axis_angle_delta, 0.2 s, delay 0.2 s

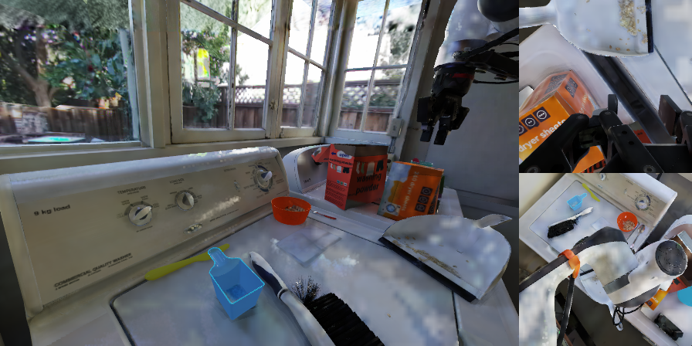R 519 5 312, -1 14 -99, 39 91 13, 45. Camera 339 680 339, 78 -57 -27, -58 -81 7

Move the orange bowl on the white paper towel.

position: 3.3 5.2 -2.6; rotation: 0.14 -0.26 -0.96 9.2; gripper: 4.5
